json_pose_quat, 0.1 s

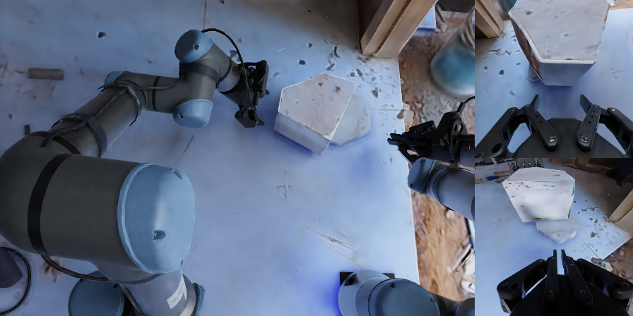R 409 -381 58, 38 64 -67, 86 -51 0, 12. L 486 -35 63, -7 -54 -84, -99 14 -1, 87. Camera 74 16 973, 29 2 -96, 3 -100 -1
{"right": {"position": [0.409, -0.381, 0.058], "rotation": [0.202, -0.794, -0.453, -0.353], "gripper": 0.012}, "left": {"position": [0.486, -0.035, 0.063], "rotation": [0.214, 0.629, -0.723, 0.190], "gripper": 0.087}}

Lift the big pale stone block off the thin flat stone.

{"right": {"position": [0.407, -0.380, 0.057], "rotation": [0.200, -0.795, -0.449, -0.355]}, "left": {"position": [0.486, -0.035, 0.062], "rotation": [0.214, 0.628, -0.724, 0.189], "gripper": 0.088}}
